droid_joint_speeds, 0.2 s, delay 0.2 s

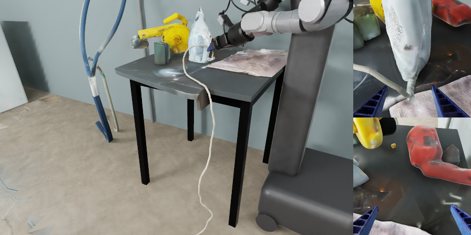R joints 25 -11 8 -135 -12 49 -93, 334 -212 126, 79 13 -60, 15 -99 -2, 103. L joints 18 17 -32 -113 -12 19 76, 330 54 81, 81 -39 -44, -44 -90 0, 65. Camera -182 1142 357, 49 -73 -47, -84 -55 -3

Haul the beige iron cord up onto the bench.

[0.00, 0.00, 0.00, 0.00, 0.00, 0.00, 0.00, 0.00, 0.17, 0.10, 0.00, -0.18, 0.00, -0.02, 0.00, 0.36]
